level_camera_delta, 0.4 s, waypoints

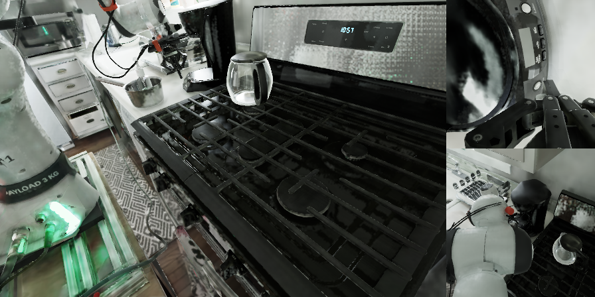R -237 321 1013, 18 98 1, -98 18 -5, 0. Camera 367, -7 60 79, 99 12 0

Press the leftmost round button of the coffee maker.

R508509501500501501500
